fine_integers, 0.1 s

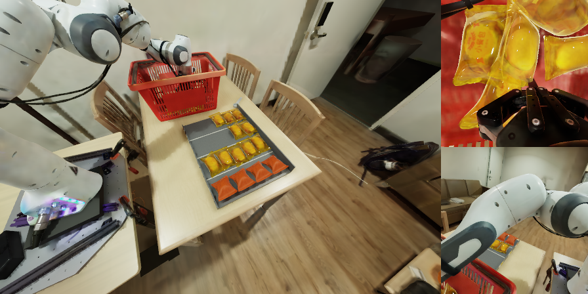R 562 411 39, -21 -12 -97, -97 10 20, 2. Camera 385 -421 575, 29 53 -80, 88 -48 -1
56239,41091,3880,19564,-21451,-844,155

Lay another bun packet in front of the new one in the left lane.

57416,41318,3352,19788,-21273,-1058,230
